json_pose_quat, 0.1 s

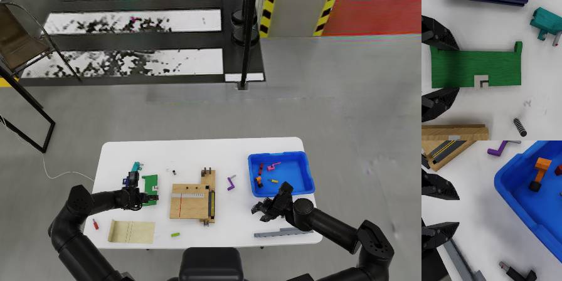R 348 -226 89, 2 25 -97, -60 -77 -22, 41. L 448 325 14, 27 -14 -95, 6 -98 17, 67. Camera 55 -30 1339, 49 2 -87, 1 -100 -2
{"right": {"position": [0.348, -0.226, 0.089], "rotation": [0.125, -0.941, 0.313, 0.029], "gripper": 0.041}, "left": {"position": [0.448, 0.325, 0.014], "rotation": [0.079, 0.987, 0.044, 0.136], "gripper": 0.067}}

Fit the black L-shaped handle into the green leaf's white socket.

{"right": {"position": [0.358, -0.296, 0.090], "rotation": [0.122, -0.905, 0.405, 0.046]}, "left": {"gripper": 0.026}}
